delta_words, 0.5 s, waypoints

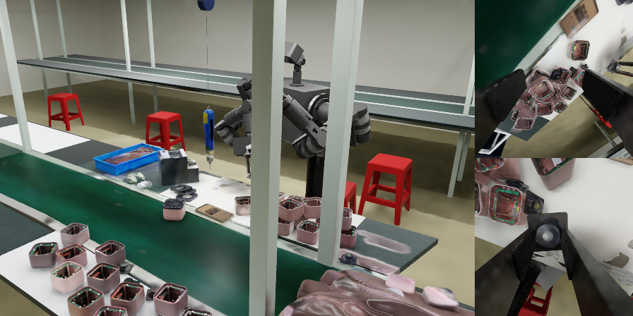R 70 721 1803, 8 94 -33, -93 19 31, 30. L 85 570 1484, -4 98 20, -16 -20 97, 67. Camera 853, 0 34 94, 100 0 0

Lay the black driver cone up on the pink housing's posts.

R left 26 up 89 near 37 tipnear 20 cw 18 tipright 20 close 15 L left 11 down 14 away 62 tipaway 25 ccw 17 tipright 11 close 1
